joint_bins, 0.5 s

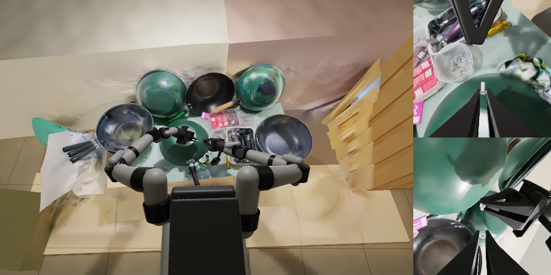R joints -38 57 -74 -111 -86 1 5, 405 -19 169, 49 76 -43, -35 62 70, 7. L joints -37 44 -55 -85 6 -24 -54, 429 40 139, -9 -77 -63, -89 34 -30, 8. Camera -157 -1 1313, 46 -2 -89, -2 -100 1

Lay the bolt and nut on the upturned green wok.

135 119 136 135 118 122 129 11 128 128 128 129 128 128 128 0
